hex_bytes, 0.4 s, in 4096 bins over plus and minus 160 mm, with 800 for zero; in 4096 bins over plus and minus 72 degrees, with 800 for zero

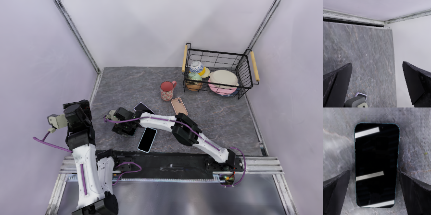R -258 831 327, -62 77 16, 27 1 96, 84. L -413 612 343, -64 41 65, 9 -80 59, 84. Camera 854, -2 87 50, 100 3 0

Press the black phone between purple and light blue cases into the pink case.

7FF7FB7FA800800800000800800800800800800000
